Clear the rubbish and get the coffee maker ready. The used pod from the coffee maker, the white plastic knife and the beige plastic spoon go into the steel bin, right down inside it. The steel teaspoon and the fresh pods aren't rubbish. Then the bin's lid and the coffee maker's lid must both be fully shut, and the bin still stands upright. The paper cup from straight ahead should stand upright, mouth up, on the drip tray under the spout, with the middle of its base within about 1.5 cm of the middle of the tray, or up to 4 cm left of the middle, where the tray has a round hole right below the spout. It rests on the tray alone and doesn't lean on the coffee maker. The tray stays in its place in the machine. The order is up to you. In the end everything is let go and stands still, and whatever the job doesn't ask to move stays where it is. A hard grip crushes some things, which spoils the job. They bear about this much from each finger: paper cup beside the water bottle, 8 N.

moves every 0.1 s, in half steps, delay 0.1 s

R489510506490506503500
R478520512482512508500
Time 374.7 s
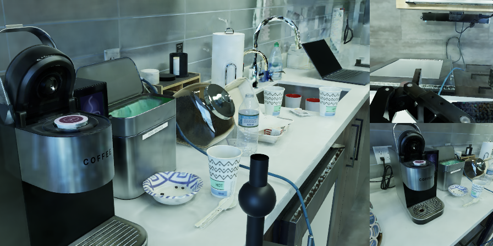C518 R609538445520598505446515417088e692484374

R454540522462524515500
R432554535446536521500
R413566549434548525500
R400572559426556523500
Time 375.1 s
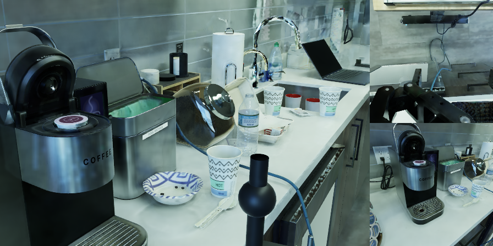C518 R604545446512598485438496422088e687481380

R394574564424562523500
R392574568424566521500
R393574571429570516500
R395572571432574513500
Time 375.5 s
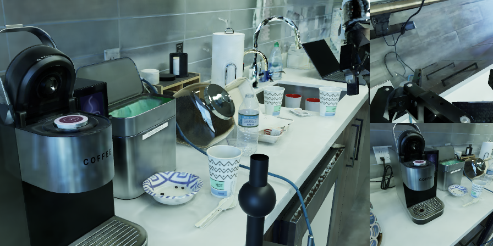C518 R591557452488585448421460453088e672474396

R398572570435576510500
R402572570436578508500
R407572570438582503500
R409574569439582501500
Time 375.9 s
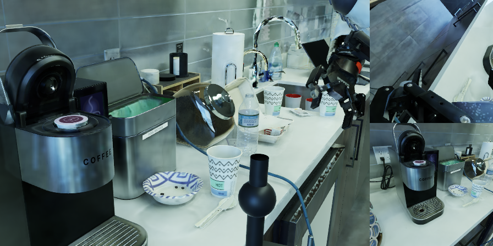C518 R576568460459561432416446502088e656473412

R413576566441584497500
R417580561440586495500
R423578555442584494500
R430576554445582492500
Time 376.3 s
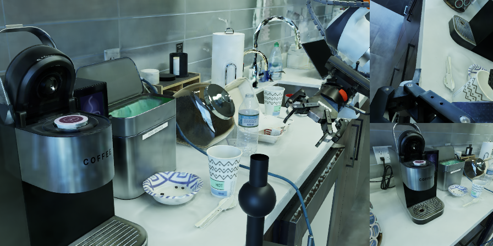C518 R563580468431541440428454552088e645476423

R434572551446580489500
R433570546447578487500
R436568541450574486500
R435568536451572487500
